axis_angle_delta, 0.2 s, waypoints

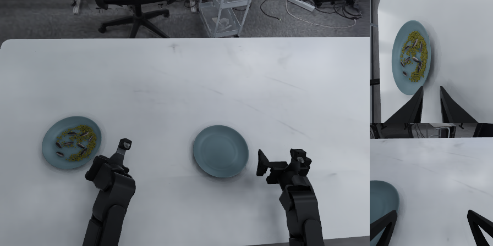R 434 -284 72, 93 -3 -38, -3 -100 -1, 99. L 441 253 47, 60 47 -65, -17 -72 -68, 23. Camera 203 55 755, 45 -8 -89, -7 -100 6

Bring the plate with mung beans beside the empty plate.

right position: -0.7 -1.2 -0.1; rotation: -0.62 0.73 0.29 0.6
left position: 1.5 0.2 0.2; rotation: 0.87 0.48 -0.03 10.3; gripper: 2.4
